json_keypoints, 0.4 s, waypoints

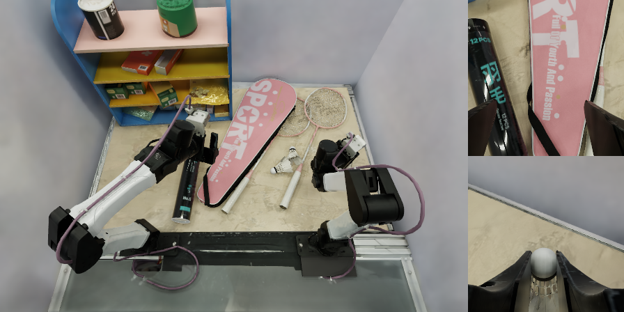R 315 -431 111, 47 -87 -12, -88 -48 1, 22. L 285 113 201, 71 -38 -59, -38 -92 13, 86. Camera -166 10 954, 49 0 -87, 1 -100 0
{"right": {"points": [258.7, -325.9, 126.4, 333.7, -420.7, 111.3, 296.9, -440.6, 111.5]}, "left": {"points": [200.5, 158.7, 272.8, 265.4, 64.6, 208.4, 305.6, 161.7, 194.4]}}

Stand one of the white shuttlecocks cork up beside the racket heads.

{"right": {"points": [254.2, -329.0, 119.8, 322.1, -428.1, 105.5, 293.8, -442.5, 105.8]}, "left": {"points": [200.5, 158.7, 272.9, 265.5, 64.6, 208.6, 305.7, 161.6, 194.5]}}
